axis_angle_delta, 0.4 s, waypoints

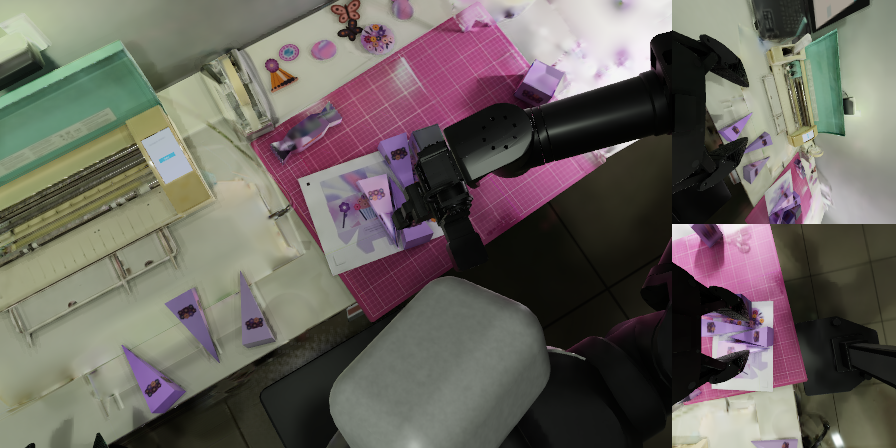R 291 -199 131, -2 -1 -100, 16 99 -1, 56. L 259 458 240, 74 -29 -61, -37 -93 -1, 92. Camera 170 49 1140, 18 -10 -98, -50 -87 0

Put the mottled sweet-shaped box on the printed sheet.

right position: 0.3 0.1 2.6; rotation: 0.34 -0.93 0.13 0.7; gripper: 5.7
